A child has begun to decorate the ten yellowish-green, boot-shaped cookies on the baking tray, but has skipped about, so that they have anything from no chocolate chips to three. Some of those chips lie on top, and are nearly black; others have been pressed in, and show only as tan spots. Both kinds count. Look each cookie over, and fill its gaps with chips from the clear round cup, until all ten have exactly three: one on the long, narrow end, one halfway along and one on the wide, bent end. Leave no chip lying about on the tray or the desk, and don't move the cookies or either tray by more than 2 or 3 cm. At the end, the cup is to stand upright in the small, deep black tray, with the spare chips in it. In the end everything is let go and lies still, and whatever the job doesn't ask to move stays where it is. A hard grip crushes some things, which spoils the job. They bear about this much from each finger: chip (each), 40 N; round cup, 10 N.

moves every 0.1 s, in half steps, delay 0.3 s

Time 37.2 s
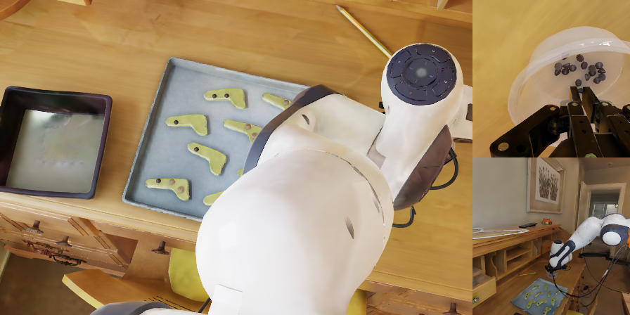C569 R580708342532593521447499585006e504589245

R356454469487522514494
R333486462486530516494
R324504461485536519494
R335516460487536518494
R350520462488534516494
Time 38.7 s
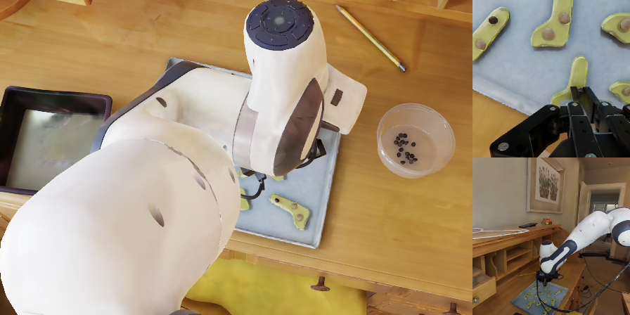C569 R533709340519598506466501594006e484584242

R500484494
R500486494
R500488492
R497492490
R498496492
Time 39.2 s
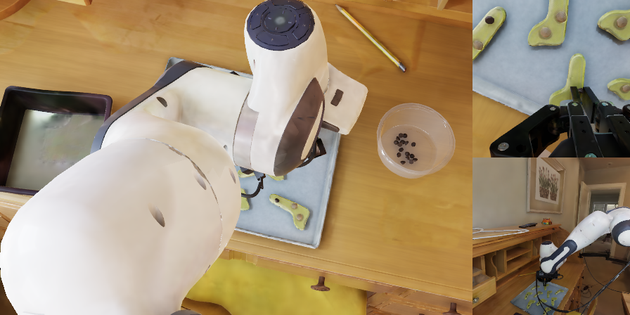C569 R534708341519598507468500595006e484584242

R498500494
R497502497
hold
hold
hold
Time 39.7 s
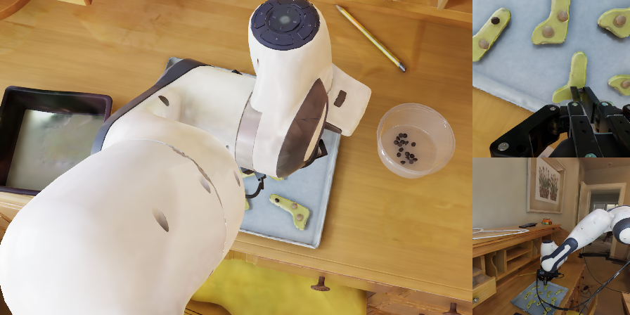C569 R533707339518598506469500595006e484582241

hold
hold
hold
R502506501
R503510503
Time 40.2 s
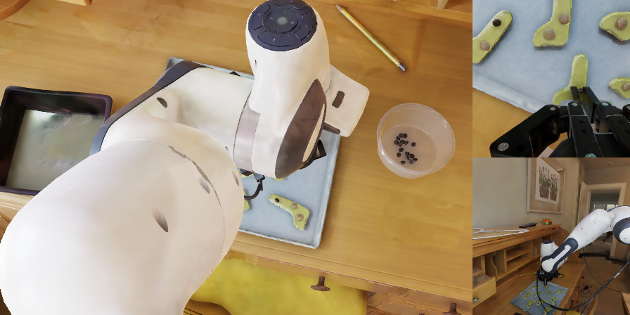C569 R533708339519598506468500595006e484582241

R503512503
R503514503
R505514503
R505514505
R505512505500500500514
R505512505500500500506
R505494505500500500506
R507478504
R537456504499504498500
R568434504499506498500
R616426500499514498500
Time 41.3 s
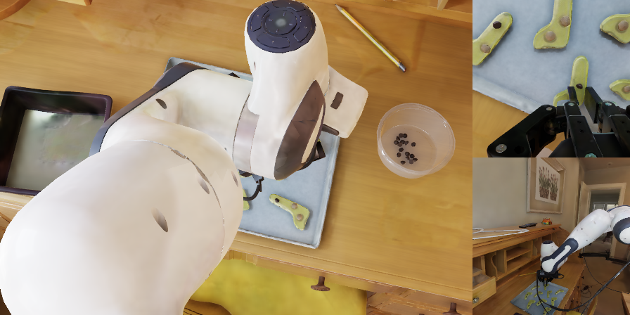C569 R533707339519598506469500595012e485582241

R651426496498518499500
R673436494496520501500
R680446496496520499500
R663464501496512499500
R641482507496506499500
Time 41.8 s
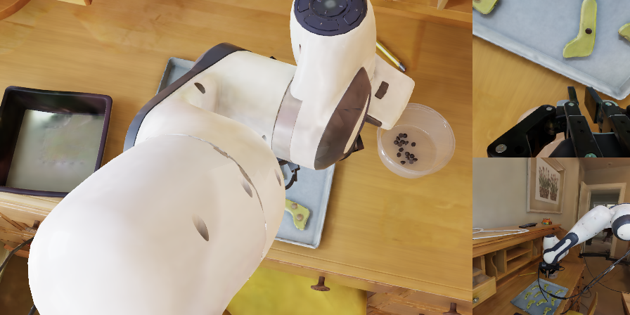C569 R553697339521598506478498598012e491580240

R593510513
R552532516496496499500
R516536520496494501500
R498528521497494503500
R494516523499494502500
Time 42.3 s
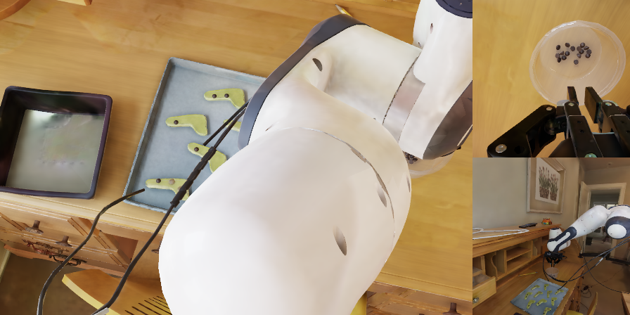C569 R579691336523597504487499599012e502582241

R497508520
R497504518
R498504515
R499506513
R502506508
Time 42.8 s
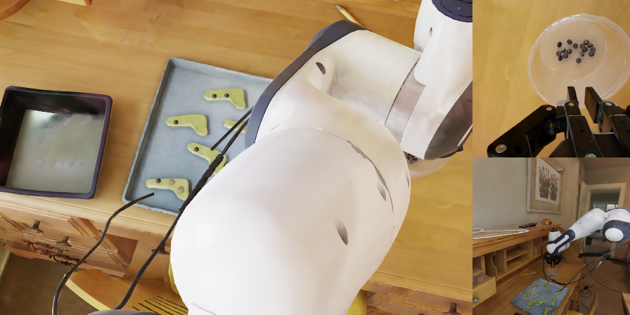C569 R579694337523597504486499599012e503585243

R503504503
hold
hold
R499496498
R499496498
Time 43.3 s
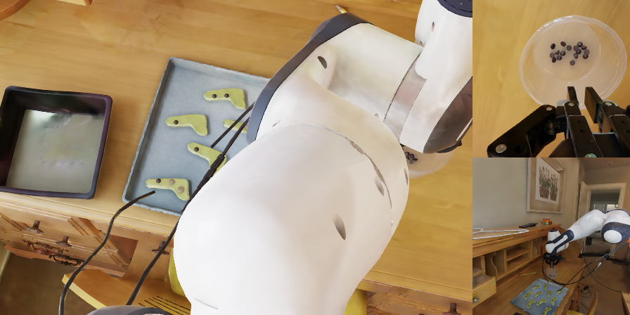C569 R579695339521598504484500599012e503587244

R501496496
R501498496
R499498496
R497498497
R497500497
R497500497
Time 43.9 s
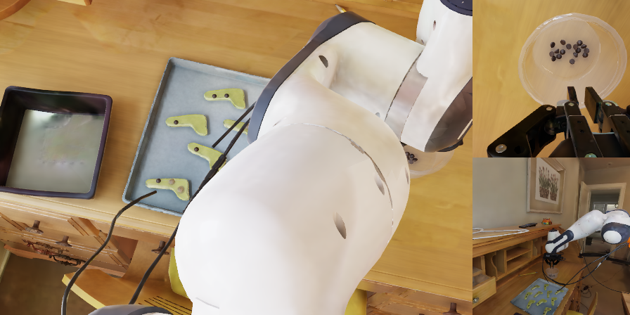C569 R579695339522598504484500599012e504587244

R497500497
R497500497
R497500497
R497500497
R497500497
R499500496
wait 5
R498508501
R498520501
R496544501
R497564503
R500572508
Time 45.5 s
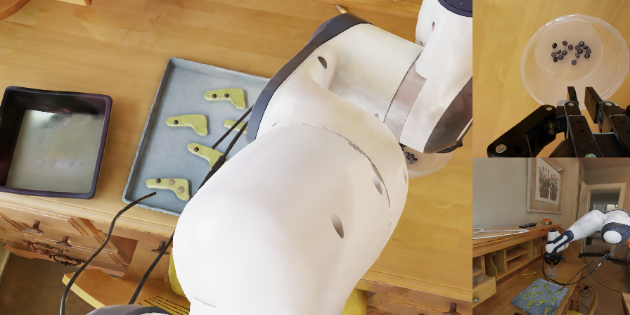C569 R579696338521598503484501599012e503588245

R503572512
R506558515
R507544517
R507528519
R508518521
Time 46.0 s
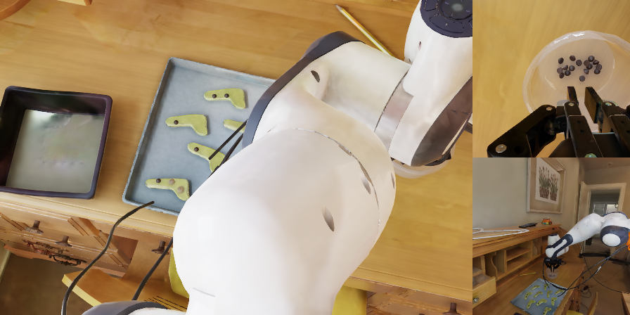C569 R577706336522598502484502599012e503591246

R508512521
R508512521
R508512521
R508512521
R507512519
R506510515
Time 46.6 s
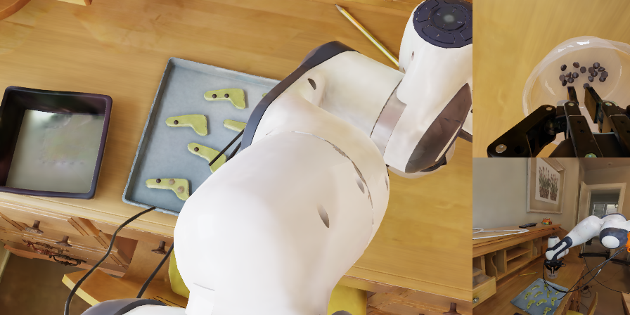C569 R577707337522598502484501599012e503593247

R505506509
R502502506
hold
hold
hold
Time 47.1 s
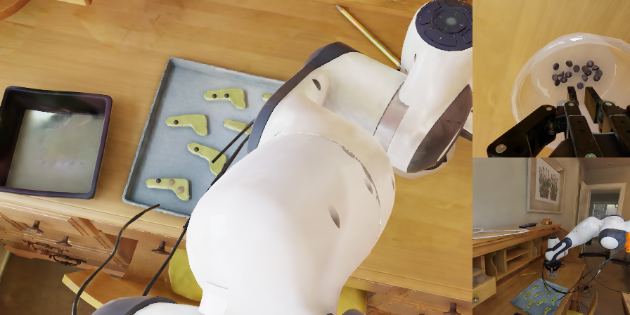C569 R579709339522598504484500599012e504594247

R499498496
R499498496
R499498496
R499498496
R499498496
R499498496
R499498496
R499498496
R499498496
R499498496
R499498496
R499498496
R499502496
R501504498
R501508498
R501510498
R501512498
R501514498
R501516498
R501516498
R500514500
